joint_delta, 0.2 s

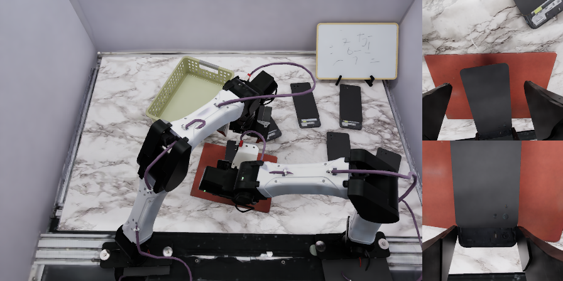R joints 73 103 70 -45 35 80, 170 17 71, 59 -3 -81, -17 -98 -9, 75. L joints -46 124 111 -61 -8 -30, 329 -16 104, 30 -8 -95, -26 -96 0, 92. Camera -155 76 940, 49 0 -87, -3 -100 -2

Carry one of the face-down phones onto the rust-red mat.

R518556534433531568486 L491529518489512486500
